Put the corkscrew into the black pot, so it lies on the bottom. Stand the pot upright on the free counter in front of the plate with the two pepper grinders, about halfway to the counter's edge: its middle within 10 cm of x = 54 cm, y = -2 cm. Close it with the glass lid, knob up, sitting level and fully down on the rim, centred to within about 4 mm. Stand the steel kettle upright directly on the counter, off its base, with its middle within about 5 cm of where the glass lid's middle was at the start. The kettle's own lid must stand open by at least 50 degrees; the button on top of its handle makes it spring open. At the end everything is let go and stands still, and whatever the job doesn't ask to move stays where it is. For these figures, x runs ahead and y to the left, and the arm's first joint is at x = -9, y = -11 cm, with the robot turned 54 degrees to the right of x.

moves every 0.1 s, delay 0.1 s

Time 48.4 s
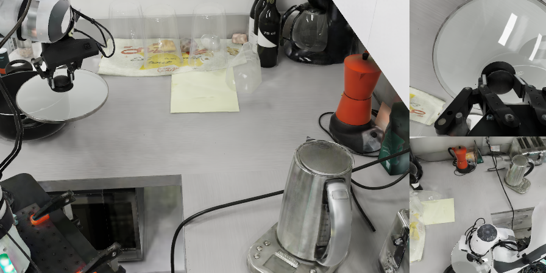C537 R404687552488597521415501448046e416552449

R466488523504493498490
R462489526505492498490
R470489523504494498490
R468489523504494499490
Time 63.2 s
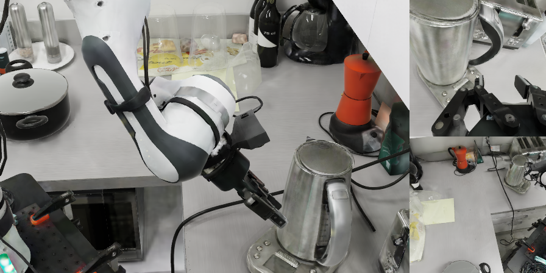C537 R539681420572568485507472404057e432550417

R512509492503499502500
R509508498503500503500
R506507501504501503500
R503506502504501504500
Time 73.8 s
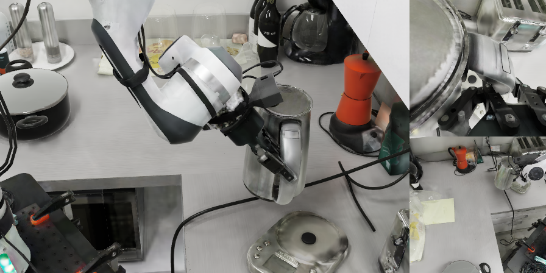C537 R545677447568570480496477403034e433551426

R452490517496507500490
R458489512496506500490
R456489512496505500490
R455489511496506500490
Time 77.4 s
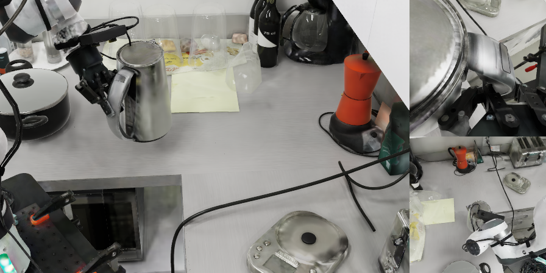C537 R449680507549573453451479415034e413551449

R458497505492507499490
R464497502492506499490e494510521
R466506501492505500490e496513525
R470514499492505499490
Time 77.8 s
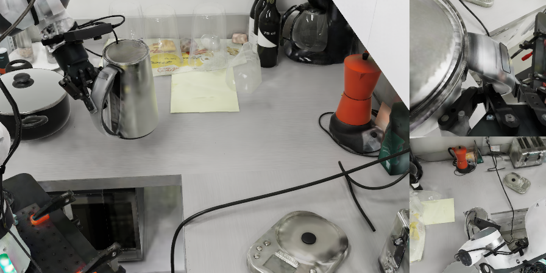C537 R437682512546574450446479418034e413554455

R474519497492505499490
R481515493491504498490
R489516489491503498490
R496513486491502498490
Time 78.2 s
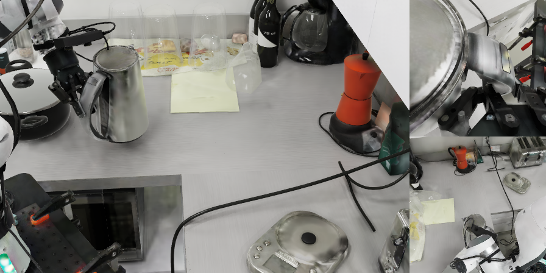C537 R430689516544574449444478420034e414558462

R500511484491501498490
R502506484492500497490
R502504485493499497490
R502503486493498496490
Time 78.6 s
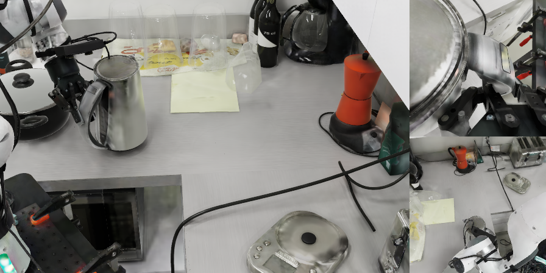C537 R429694516541574446442476422034e416562466

R502503487493497496490
R502504487494497496490
R502504486494498497490
R503505486494498497490
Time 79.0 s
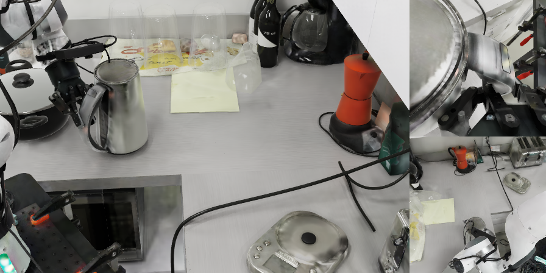C537 R428697516541573446441476423034e417563467

R503503486494498497490
R503503486494497497490
R503503485494497497490
R502502485493497498490
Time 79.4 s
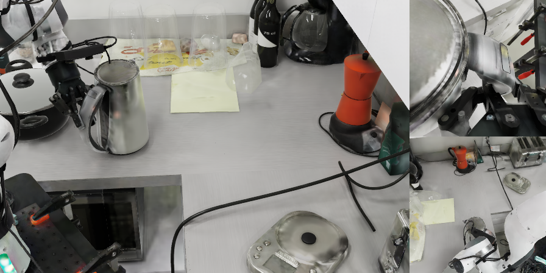C537 R429697516542573446441477423034e417564468

R502502485493497498490
R502502485493497498519
R502502485493497498519
R502502485494498499519
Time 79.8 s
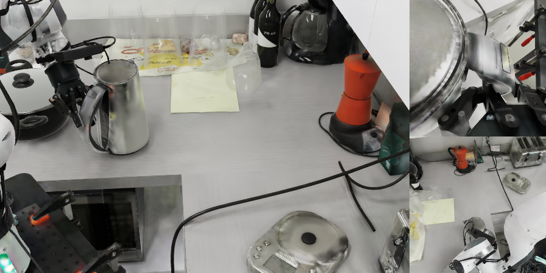C537 R429697516544572446442477422037e416564469

R500503487495499501512
R498504491497500502500
R498505493498500502500
R498504494
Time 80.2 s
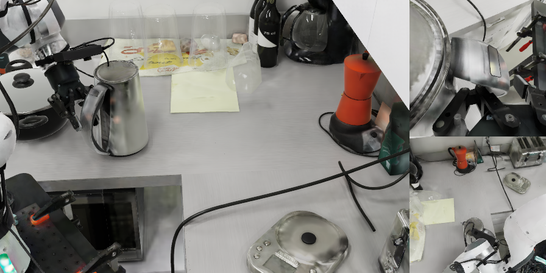C537 R430697514546569444442475422053e416564469

R498503496
R498502498
R498501499
R498500500
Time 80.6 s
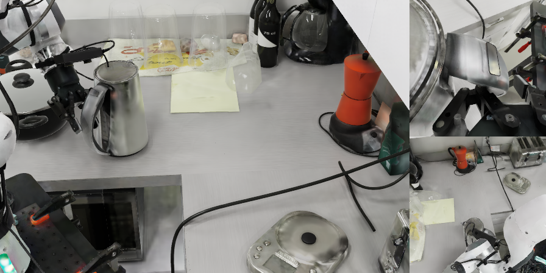C537 R429698512545569443442474423053e416565469

R498500500
hold
hold
hold
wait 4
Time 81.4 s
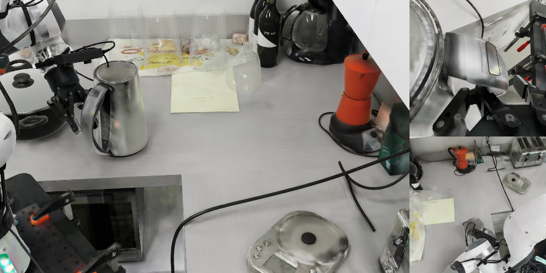C537 R429698512544569443442473423053e416564469

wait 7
R497500509500497500500
R493500518500496500500
R481499526502493499500
R471499532505491498500
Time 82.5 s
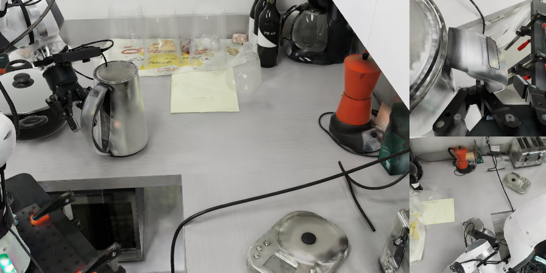C537 R427697514544570444444474422053e415564469

R475501527504492497500
R480490521509490496485
R487479517515489494485
R496462511520487493466
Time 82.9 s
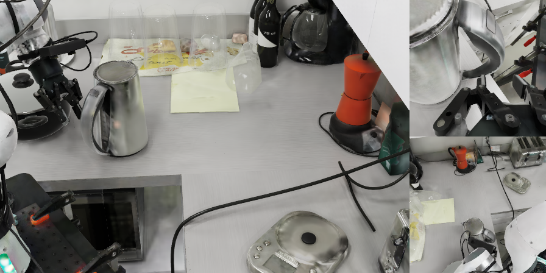C537 R419695521548574453451478416046e412563468

R503447503523486492475
R514442497524485492463
R523443493525485491470
R527457490520488492478
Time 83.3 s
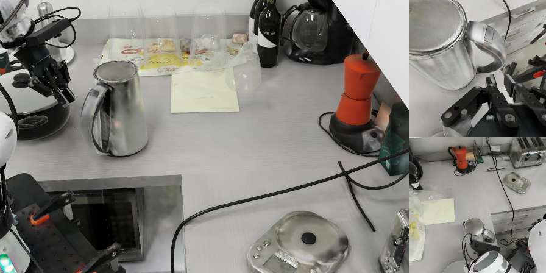C537 R418683526556579476463498407018e405553455

R526470490515491494488
R521482493511494496500
R517489498508495497500
R514492501507496497500
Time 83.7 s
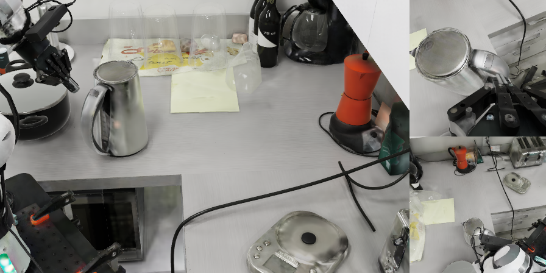C537 R424674523561579493471514405000e398545438

R512493503506496498500
R512493504506497498500
R512492505506497498500
R509493505505498498500
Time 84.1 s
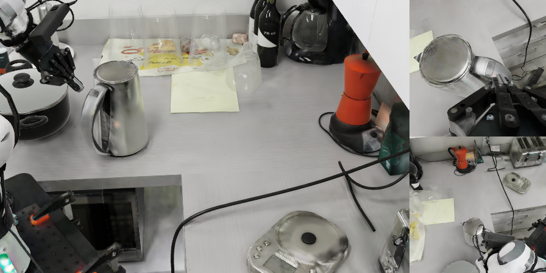C537 R427673522562578498475518405000e396544434

R506494505504498498500
R504496505504499498500
R503497505503499499500
R503497505503500499500
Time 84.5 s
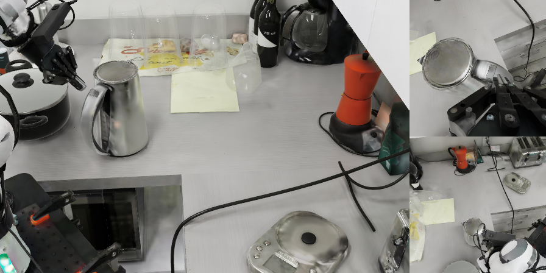C537 R428672522563578500476520405000e395544432

R503497506503500499500
R502497505
R501498504
R500499502
